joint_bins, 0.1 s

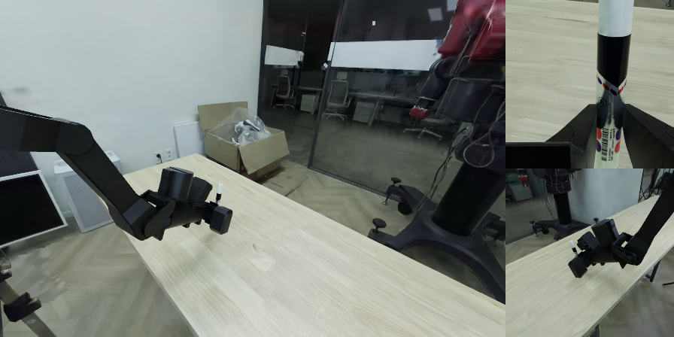R joints 11 128 56 44 0 0, 518 104 86, 87 17 -47, 19 -98 -1, 12. Camera 219 -275 462, 69 56 -45, 65 -76 5

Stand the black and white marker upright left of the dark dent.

128 132 128 137 128 128 19
